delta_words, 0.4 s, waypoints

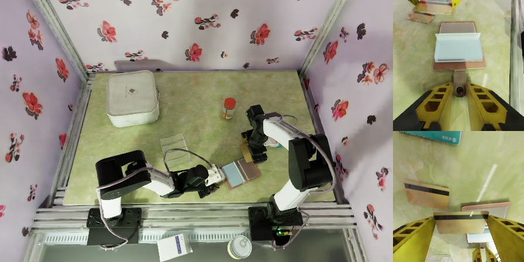R 236 926 436, -3 100 2, 28 3 -96, 84. L 81 959 310, 71 65 27, 36 0 -93, 20. Camera 972, 0 87 50, 100 0 0

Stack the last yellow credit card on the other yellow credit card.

R right 10 down 6 away 46 tipnear 2 cw 8 tipleft 1 close 2 L right 0 tipright 1 close 5
